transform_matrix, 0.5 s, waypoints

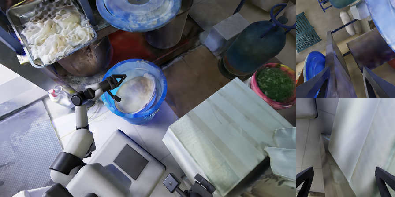R 202 -259 703, 32 0 -95, 95 -4 32, 89. L 439 278 588, 93 -32 -19, -2 47 -88, 48. Camera 216 -51 1324, 26 19 -95, 58 -81 0
right matrix: 0.038 0.945 0.324 0.202 0.999 -0.040 0.001 -0.259 0.014 0.324 -0.946 0.703; gripper: 0.089
left matrix: -0.371 -0.024 0.928 0.439 -0.825 0.467 -0.318 0.278 -0.426 -0.884 -0.193 0.588; gripper: 0.048

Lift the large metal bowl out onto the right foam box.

right matrix: 0.038 0.945 0.324 0.202 0.999 -0.040 0.001 -0.257 0.014 0.324 -0.946 0.701
left matrix: -0.649 -0.097 0.755 0.403 -0.614 0.652 -0.445 0.250 -0.449 -0.752 -0.482 0.538; gripper: 0.047
